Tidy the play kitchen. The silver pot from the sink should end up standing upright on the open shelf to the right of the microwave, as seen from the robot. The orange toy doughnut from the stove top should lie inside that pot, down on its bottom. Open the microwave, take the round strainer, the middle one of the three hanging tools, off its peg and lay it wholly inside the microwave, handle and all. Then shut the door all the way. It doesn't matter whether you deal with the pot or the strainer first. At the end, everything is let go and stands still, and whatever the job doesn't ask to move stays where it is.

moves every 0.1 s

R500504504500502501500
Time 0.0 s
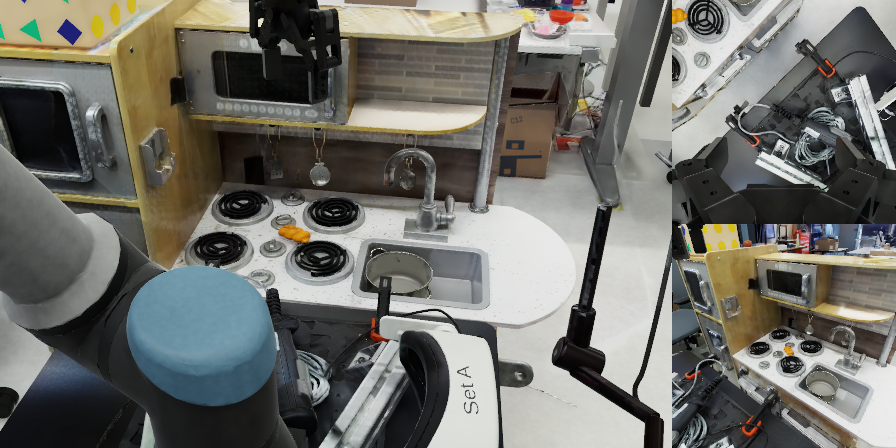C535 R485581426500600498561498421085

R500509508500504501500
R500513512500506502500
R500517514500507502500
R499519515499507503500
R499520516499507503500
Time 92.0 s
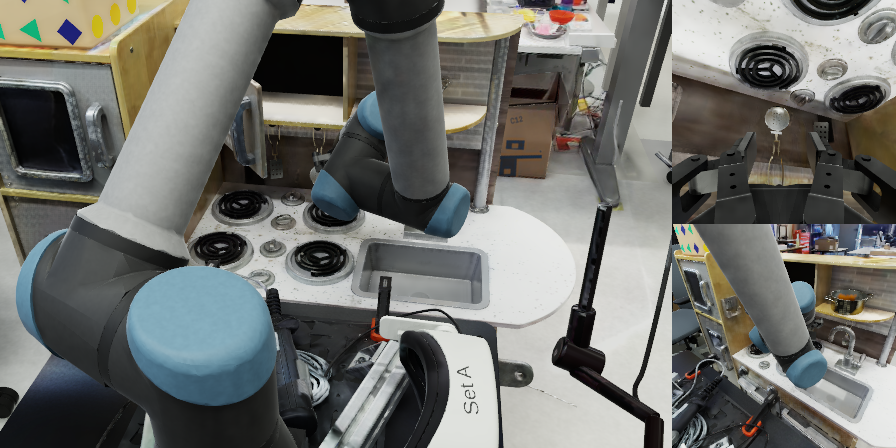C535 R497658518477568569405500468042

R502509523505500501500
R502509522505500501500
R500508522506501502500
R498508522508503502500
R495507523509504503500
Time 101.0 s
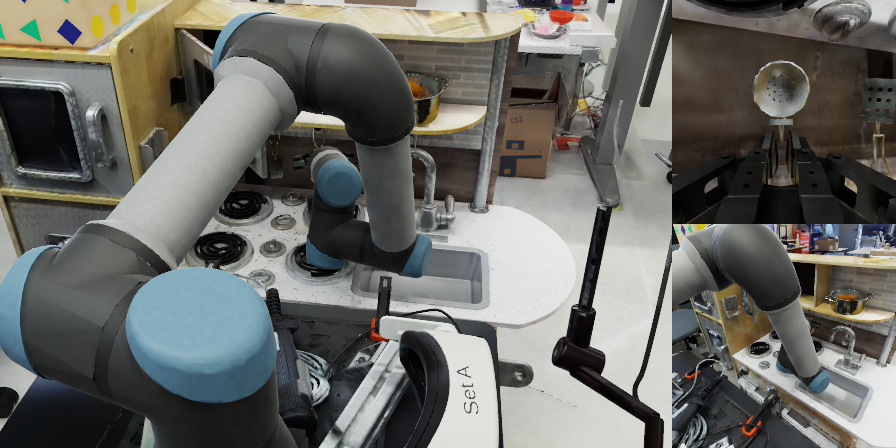C535 R487670555485531594401499484012

R500483500
R500485500
R500489498
R500491497
R499493495
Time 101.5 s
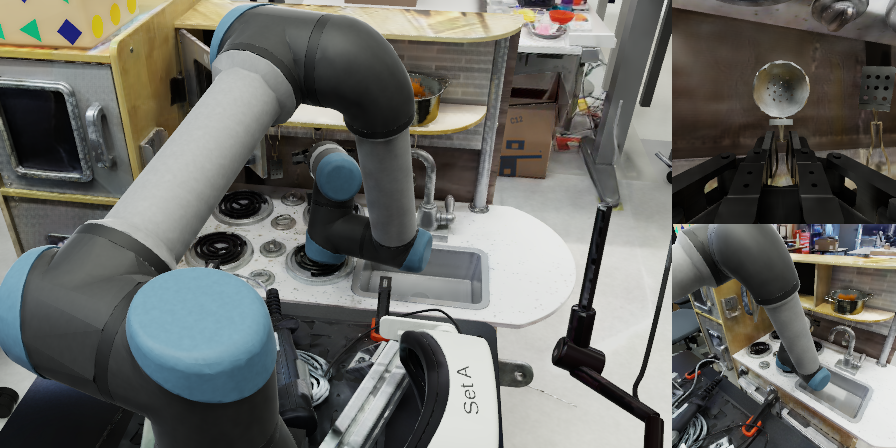C535 R486668554485531594401499484012

R499493494
R500494494
R500494493
R500494494
R500494494
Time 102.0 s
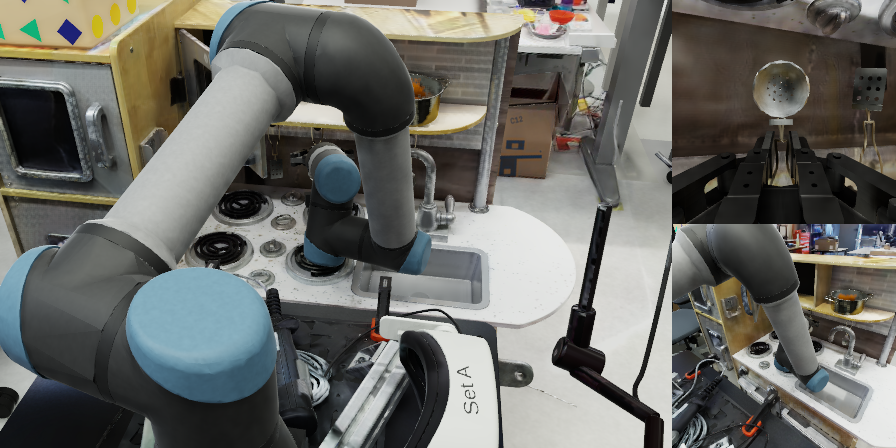C535 R486668552485531594401499485012

R501494495
R501494496
R501494496
R501494496
R501494496
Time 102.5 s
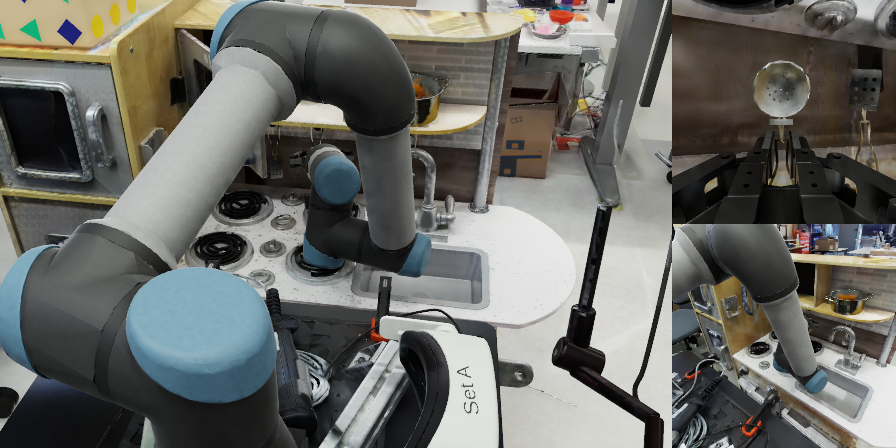C535 R486667551485531594401499485012

R501494496
R501495496
R501495496
R501495497
R501494497
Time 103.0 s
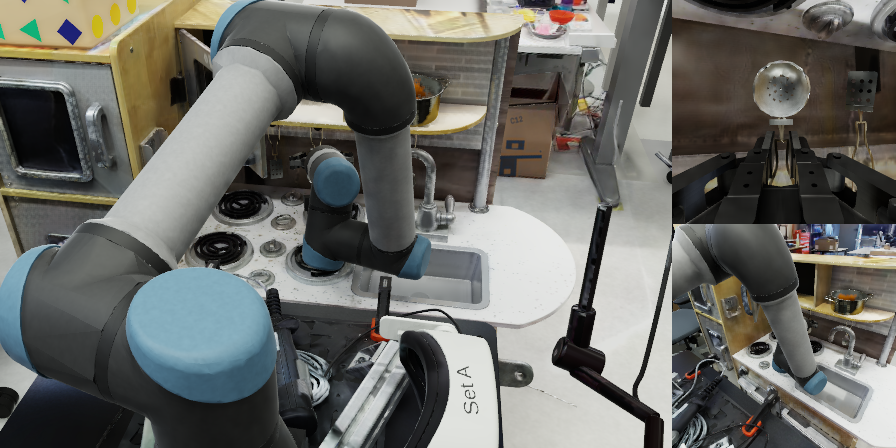C535 R485668549485531594401499485012

R501494497
R501494497
R501494497
R501494498
R501494499
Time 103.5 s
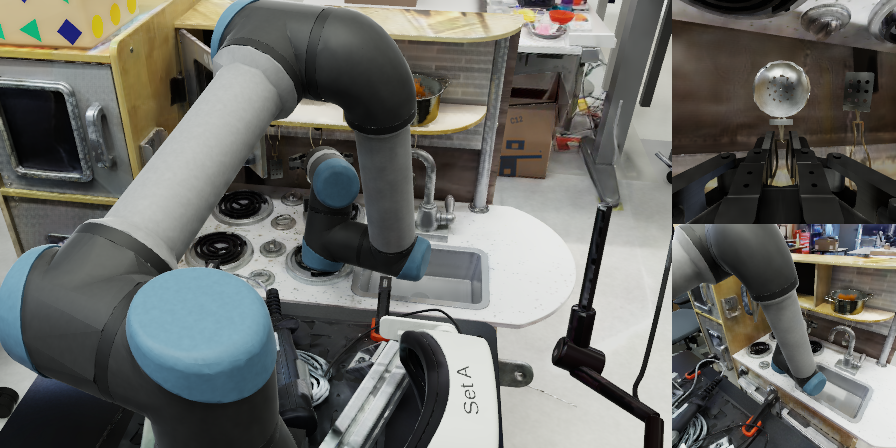C535 R485668548485531594401499485012

R501494500
R501494500
R501495500
R501496500
R501498500
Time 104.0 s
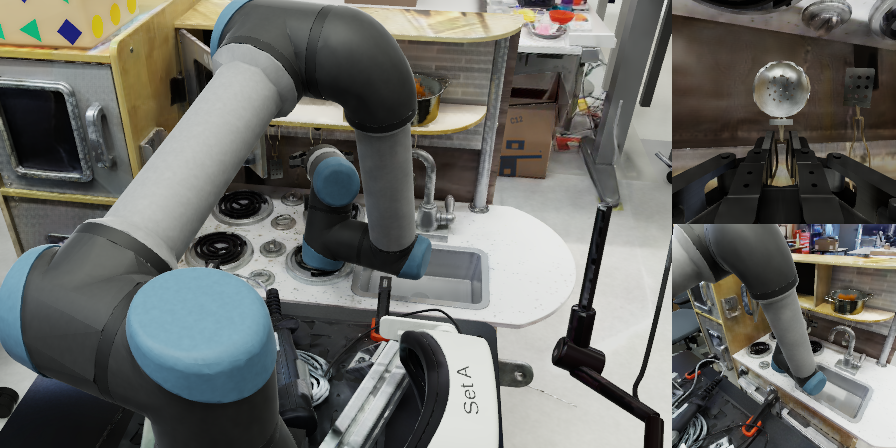C535 R485666548485531594401499484012

hold
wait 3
R499501495496503506490
R498500490492507512490
R497499486489510518490
R496499483486512522490
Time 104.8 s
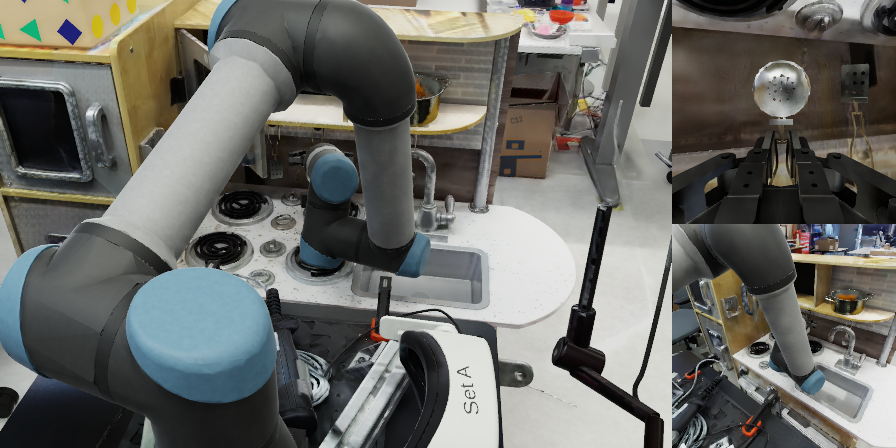C535 R486666546487534593401491489012

R495499481485513525490
R494499480485513526490
R494498479485513526490
R494498479484513526490
R494498478484513526490
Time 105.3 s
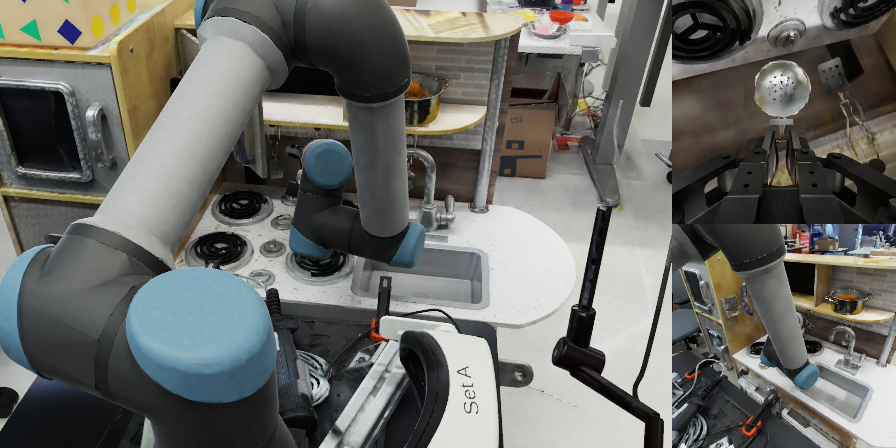C535 R484665541488545588407465506012

R494498478484513526490
R494499478484514526490
R494499478484514526490
R494499479484514526490
R495498479484514526490
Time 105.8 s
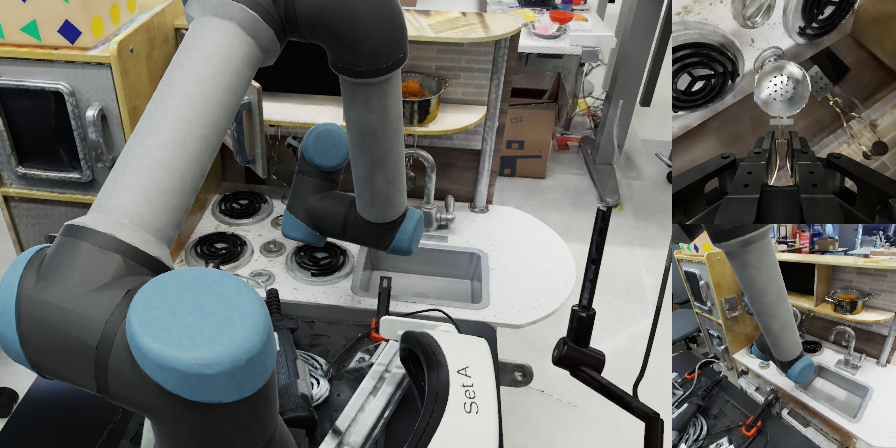C535 R483664534486556581421444525012

R495498479484514526490
R495498478484513526490
R495498478484513527490
R494498478484513527490
R494497478484514527490
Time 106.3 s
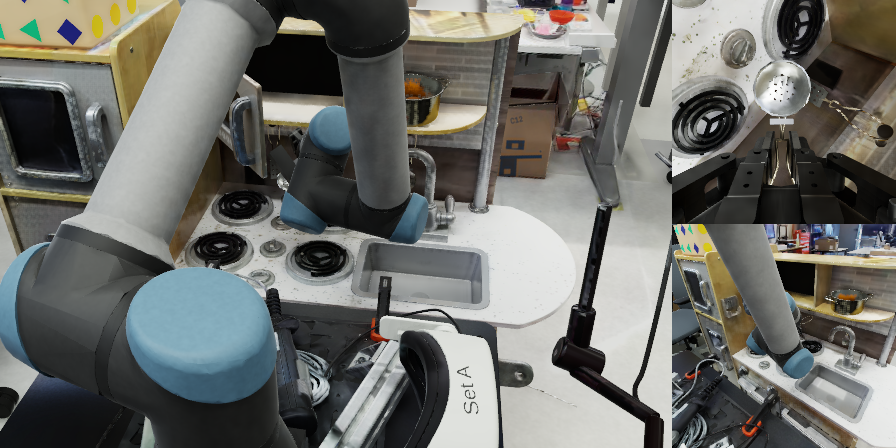C535 R481664528480565574443431545012

R494496478484514527490
R494494479485514527490
R493492479485513527490
R493488482488511525490
R493484485490510523490
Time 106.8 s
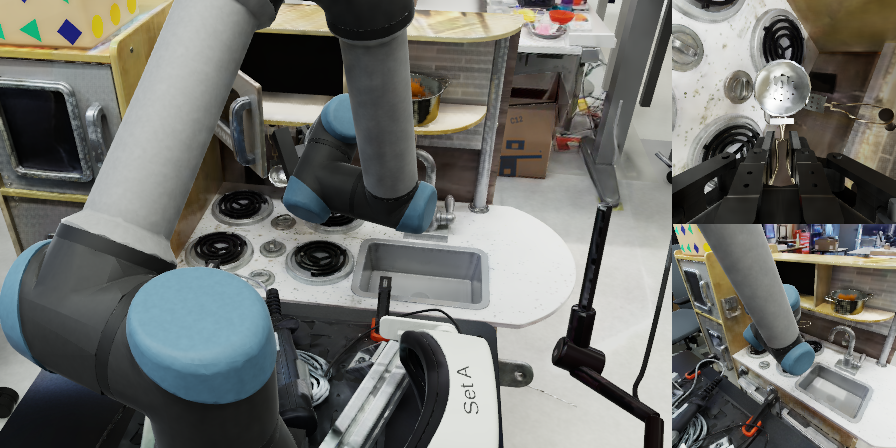C535 R479661522471569567470428562012

R493481487493509521490
R494483490495507516490
R495482494497505513490
R496480496500503510490
R496479498501502508490
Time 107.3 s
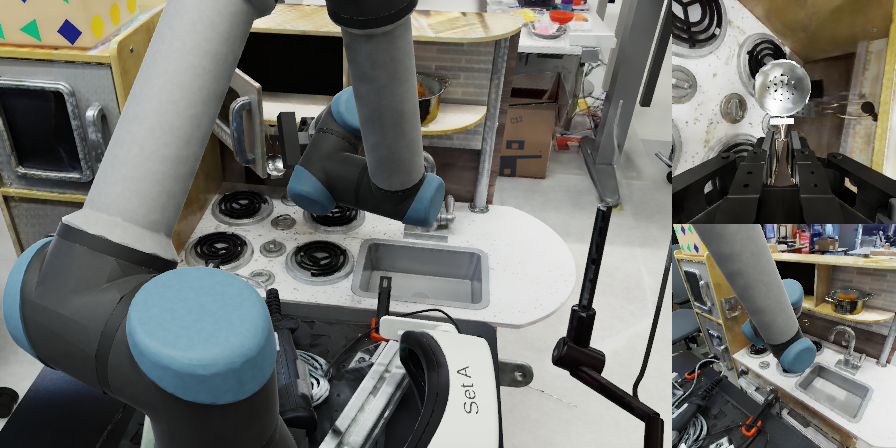C535 R478656519464567566487427567012

R496477499503502507490
R495476500503502506490
R495476500503502506490
R495475501504502506490
R496479501503501506490
